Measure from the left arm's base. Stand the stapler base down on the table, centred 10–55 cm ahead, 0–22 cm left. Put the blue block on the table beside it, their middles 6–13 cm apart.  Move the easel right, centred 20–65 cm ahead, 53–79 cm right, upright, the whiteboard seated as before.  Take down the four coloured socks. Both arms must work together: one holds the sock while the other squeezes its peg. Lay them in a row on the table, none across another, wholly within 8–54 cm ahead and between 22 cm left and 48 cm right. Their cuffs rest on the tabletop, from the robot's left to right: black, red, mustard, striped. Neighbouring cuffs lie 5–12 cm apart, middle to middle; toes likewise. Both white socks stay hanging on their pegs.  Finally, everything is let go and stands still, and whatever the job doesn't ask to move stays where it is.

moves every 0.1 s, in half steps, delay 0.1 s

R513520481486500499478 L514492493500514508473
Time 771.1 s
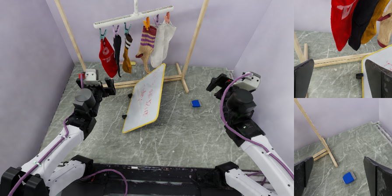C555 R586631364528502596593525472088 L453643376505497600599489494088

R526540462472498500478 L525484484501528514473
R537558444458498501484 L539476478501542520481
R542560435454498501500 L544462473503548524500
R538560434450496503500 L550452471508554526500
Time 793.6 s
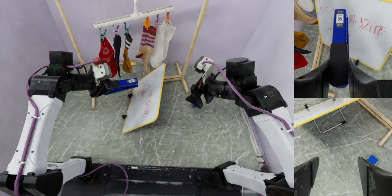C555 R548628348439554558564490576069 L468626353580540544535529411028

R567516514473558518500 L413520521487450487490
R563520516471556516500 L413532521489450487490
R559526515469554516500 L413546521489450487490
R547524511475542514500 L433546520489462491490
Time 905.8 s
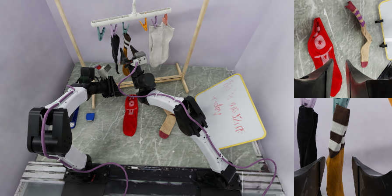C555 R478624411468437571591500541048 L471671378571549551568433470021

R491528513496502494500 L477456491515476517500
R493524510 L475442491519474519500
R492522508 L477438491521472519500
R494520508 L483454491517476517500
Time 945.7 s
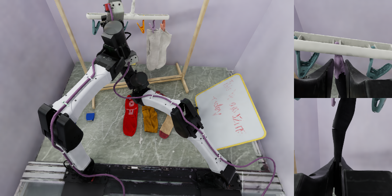C555 R464623406455440566583500555006 L463593408465484592593502535020

hold
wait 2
R500514500
R500530500
R506532494
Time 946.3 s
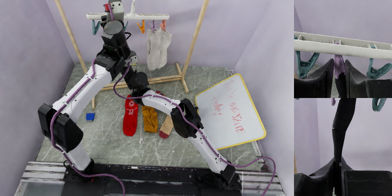C555 R464624406455440567583499555006 L463593408465484592593502535020

R509528485
R520516471498500500495
R529490456
R535456446502500504495
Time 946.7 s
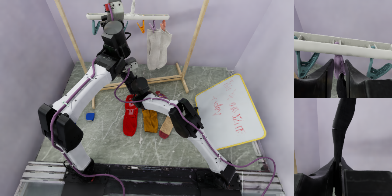C555 R465637406452447570583498555006 L463593408465484592593502535020

R539414444507500512495
R537398448509500515495
R529412454509500513495
R518438459507500510495
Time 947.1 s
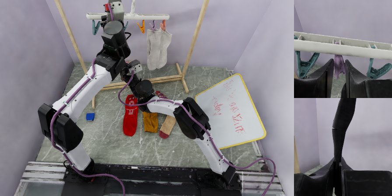C555 R469636402451449571583497555006 L463593408465484592593502535020

R512460465502500506495
R510466467
R512460467500500506495
R512450467502500508495
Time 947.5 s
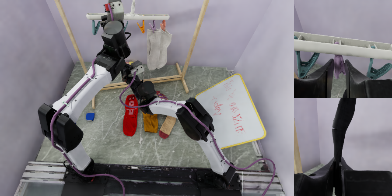C555 R472635398451450572583497555006 L463593408465484592593502535020

R510444471504500508495
R507444476507500510495
R503452480506498508495
R503460482504500508495
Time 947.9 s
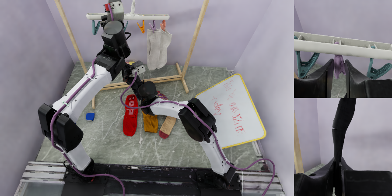C555 R473633397451450572583498555006 L463593408465484592593502535020

R503460482504498508495
R503460482504500508495
R503460484504498508495
R503466488504500506495
R502480494
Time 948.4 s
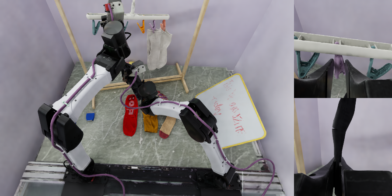C555 R473630395452449571583499555006 L463593408465484592593502535020

R502496500
R498508504
R498510504
R498510504
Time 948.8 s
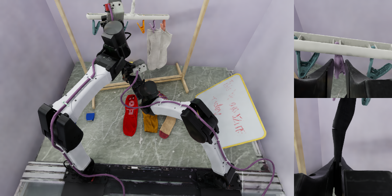C555 R473627394453447571583500555006 L463593408465484592593502535020

R496508504
R496508502
R496508504
R498508504
R498508502
R498508502
R499524478490496501495 L504500502500500500528
R501540452482494503495 L508500504500500500528
R502552434476492503495 L510500505500500500526
R497534416477492509495 L512498505
R497504410481492515495 L512494503
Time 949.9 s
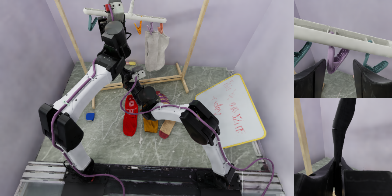C555 R472639389450456575582501557006 L463594408464485592593503537046

R497494410483494519495 L512490501
R504488438489498517495 L512488499
R500498440487498515495 L512488499
R498506440485498513495 L510490499
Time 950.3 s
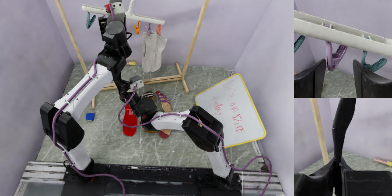C555 R469641376448461576580509560006 L463594409463485592593502537046

R493516424483498513495 L508492502
R496504436487498513495 L508494502
R494502434487496513495 L515490479
R496506436485498513495 L519490455
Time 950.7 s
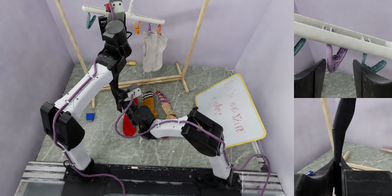C555 R466647365447466578579515560006 L463594409463485592593502537046

R496512428481498513495 L522488435
R501504444485500513495 L514486439
R496510436483496513495 L500472430506506498500
R498516436481498513495 L489464424508508496500
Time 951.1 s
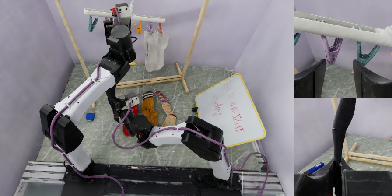C555 R464650357447470579577521560006 L468596405465487593593505536046

R498526428477496511495 L493470416506512498500
R499516446481498509495 L498470432506512498500
R497522442479496509495 L498476436506516498500
R501528444475496510495 L498488438502522500500
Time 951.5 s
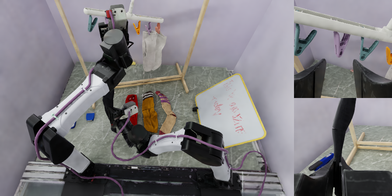C555 R461655345445476580574530560006 L467591394468484594595501532046

R500542432471494510495 L502498434500528502500
R498556434462494508495 L493500424500536502500
R494562440456492509495 L481506421502542500500
R499558480456494507495 L464530434500540500500
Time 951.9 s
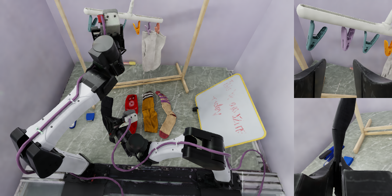C555 R459661335443484581571540558006 L465590385478483596597502523046

R505554518458498505495 L453548449498536500500
R508544532466500502495 L460552470496528500500
R507538554468500500495 L465564484494526500500
R504526570470500500495 L469570490494524498500
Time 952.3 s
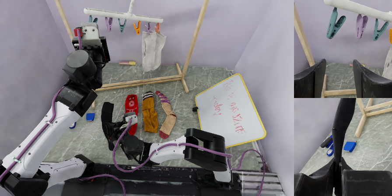C555 R459669335443498582570551550006 L455593377489482598599502512046

R499518578470498502495 L457578491494522498500
R493504558478496503495 L471556490496520496500
R493514555476494503495 L471546486498520496500
R491528551474494500495 L471546486500522496500
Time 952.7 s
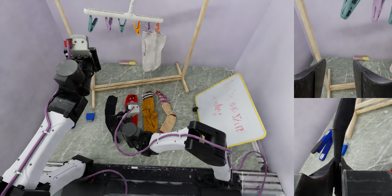C555 R461672346445507583571557542006 L446603376493485599600503508046

R490534563470494498495 L455564485498520496500
R493532556474496498495 L467548486500516496500
R496554560468496494495 L497520490504518494500
R495576558461496492495 L522496493508518496500
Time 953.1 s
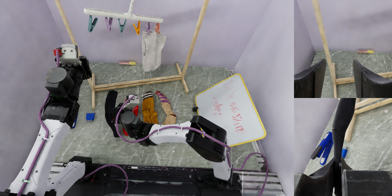C555 R460672354444514582569562536006 L436612375495490599600504506046

R491574553461494492495 L522492493508514496500
R496580560457496493495 L516492493508510496500
R499584558453496493495 L512494493508506496500
R497572544460496494495 L508492494506504496500
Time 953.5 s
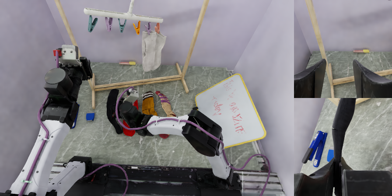C555 R459680363444528578571565527006 L438612375500489599600503500046

R498572538457496493495 L506492496504502498500
R500572528457496493495 L502494498
R499574524459496490495
R503568518465496490495
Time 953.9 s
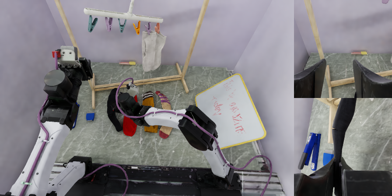C555 R457686370444541572571569516006 L439611374501486599600501499046

R509564515467496490495
R507554514470498494495
R505542514474498496495
R505538516476500497495
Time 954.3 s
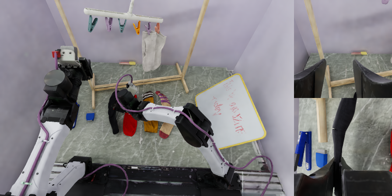C555 R458692372445551566573568509006 L439611374501486599600501499046

R507536514478500495495
R505536516480500495495
R507536516480500495495
R507532512484500497495
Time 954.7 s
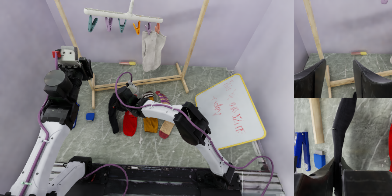C555 R457695374445557561574567504006 L439611374501486599600501499046

R511528509486500497495
R508522508490500499495
R506516508492500498495
R504514508494502500495
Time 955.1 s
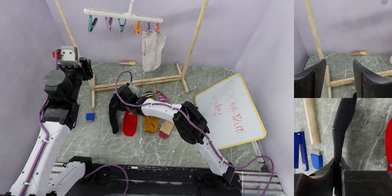C555 R458697374445560558575567501006 L439611374501486599600501499046

R505514510
R507514510
R506510508
R504504504
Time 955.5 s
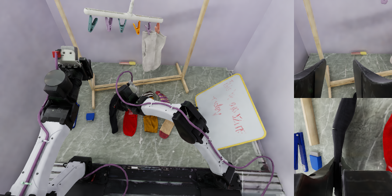C555 R458698375446561557574567499006 L439611374501486599600501499046

hold
R496494496
R496496496
R496496496
R496496498
R496496498
R496496498
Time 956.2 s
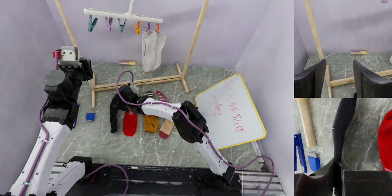C555 R459699376446562557575567498006 L439612374501487599600501499046

R498496498
hold
hold
R500498500500500500518
R500498500500500500518
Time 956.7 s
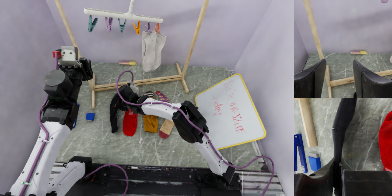C555 R459698376446562557574567498007 L439612374501487599600501499046

R500498500500500500516
hold
hold
hold
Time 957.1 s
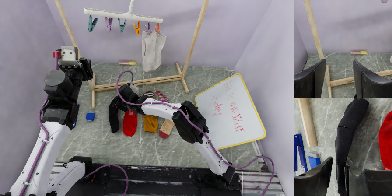C555 R459698376446562557574567498023 L439612374501487599600501499046

hold
R515480485
R530462470
R544436459504498496500
R550406457510498493500
R556388471517494489500
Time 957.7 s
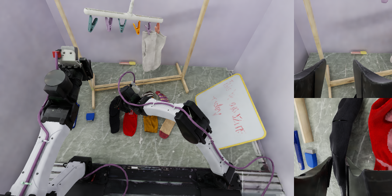C555 R462699373447564556576565497023 L439612374501487599600501499046

R567396478523492483500
R589436487526490472500
R608476496526492464500
R602502502522492465500
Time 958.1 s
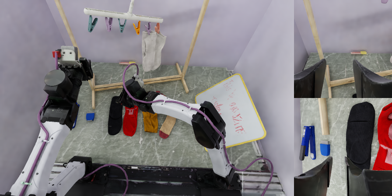C555 R469679369446559560577564508023 L439611374501487599600501499046

R607508514524494465500
R611504521526494466500
R613500521526494468500
R612490523530492470500
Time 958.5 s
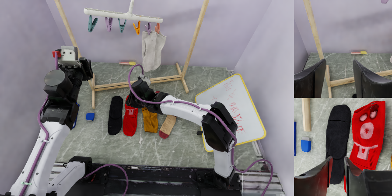C555 R482681369452562562585550516023 L439611374501487599600501499046

R608480528533492474500
R606482526535490474500
R606484526535490474500
R606486526535490474500
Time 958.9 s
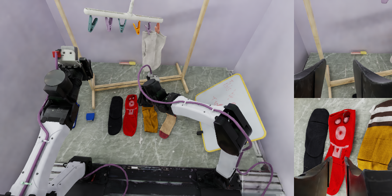C555 R495680372456561566589539523023 L439611374501487599600501499046

R602488524533490474500
R602488524533490474500
R599486522533488474500
R593488518531488476500
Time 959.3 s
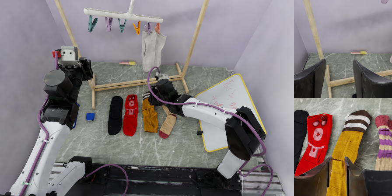C555 R510679375460558571592526531023 L439611374501487599600501499046

R569488514525490480500
R555488511521488485500
R545492507519488487500
R546498503517490487500
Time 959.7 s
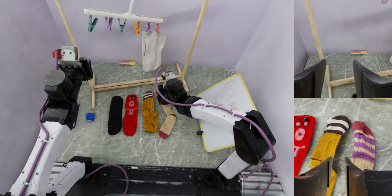C555 R522678378463554576592512536023 L439611374501487599600501499046

R546498503515492489500
R536494504513492491500
R530492502512494493500
R528494500512494493500
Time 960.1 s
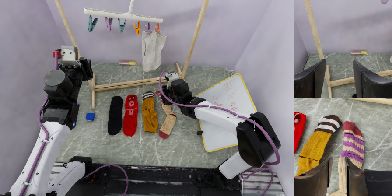C555 R528678379464552577592506539023 L439611374501487599600501499046

R528498498510494493500
R528500498510494493500
R526498500510496495500
R520498499508496498500
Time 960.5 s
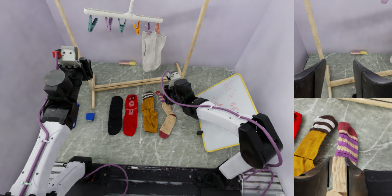C555 R531677379464551578591502541023 L439611374501487599600501499046

R514498497508496500500
R510498497506496500500
R510500495506498500500
R510500495
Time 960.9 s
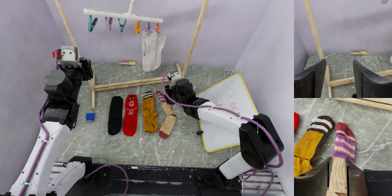C555 R532677380464550579591501541023 L439611374501487599600501499046

R510500495
R508500496
R506496500
R502496502
